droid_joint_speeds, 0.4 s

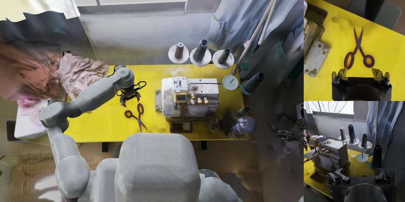R joints 55 -42 -65 94 37 -26 -80, 290 -575 370, 71 39 -58, 48 -88 -1, 89. L joints 2 -58 45 -85 20 -13 87, 439 96 92, -16 -8 -98, -46 89 0, 75. Camera 25 -30 1363, 32 1 -95, 2 -100 0

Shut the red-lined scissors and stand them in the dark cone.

[0.00, 0.00, 0.00, 0.00, 0.00, 0.00, 0.00, 0.00, 0.02, -0.02, 0.23, 0.06, 0.05, 0.04, -0.27, 0.16]
